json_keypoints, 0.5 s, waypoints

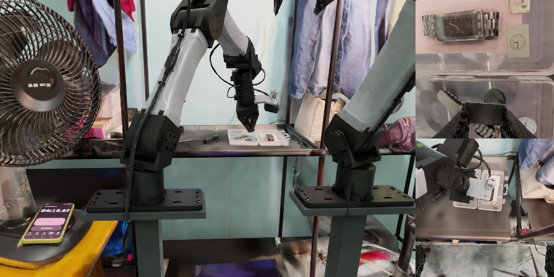R 222 -134 374, 69 2 -72, 2 -100 -1, 94. L 433 -80 51, 25 -23 -94, -95 16 -29, 27. Camera -471 102 251, 97 -4 -25, -4 -100 0
{"right": {"points": [138.8, -136.0, 460.7, 220.3, -76.7, 374.2, 222.9, -190.7, 373.6]}, "left": {"points": [403.4, -52.6, 163.8, 410.9, -76.7, 44.2, 455.1, -84.1, 57.6]}}

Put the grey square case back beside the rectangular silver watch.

{"right": {"points": [138.8, -136.2, 460.7, 220.3, -76.9, 374.2, 222.9, -190.9, 373.6]}, "left": {"points": [410.5, -109.6, 166.4, 436.2, -150.8, 54.6, 475.1, -152.5, 72.3]}}
